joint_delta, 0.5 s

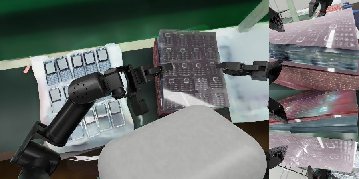R joints 38 -76 -25 -95 66 -55 -20, 353 -341 164, 40 73 -55, 6 58 81, 58. L joints -23 25 -42 -108 -62 -34 -43, 378 -131 167, 23 -80 -55, 6 58 -82, 68. Camera 152 33 882, 22 -3 -97, -15 -99 0

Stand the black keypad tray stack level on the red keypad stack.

R495491508494486504502535 L497493496502500501496515
